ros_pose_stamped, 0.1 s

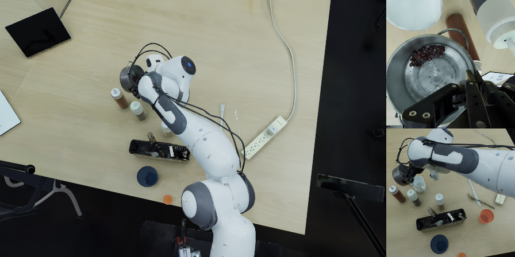R 700 447 187, -6 70 -71, -96 14 22, 5. Camera 286 120 1284, 25 4 -97, 16 -99 0
pose: {position: {x: 0.7004, y: 0.4465, z: 0.1873}, orientation: {x: -0.573, y: 0.727, z: 0.317, w: 0.207}}
gripper: {position: 0.0048}

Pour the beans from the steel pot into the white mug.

pose: {position: {x: 0.6994, y: 0.4456, z: 0.1871}, orientation: {x: -0.574, y: 0.726, z: 0.318, w: 0.205}}
gripper: {position: 0.0001}
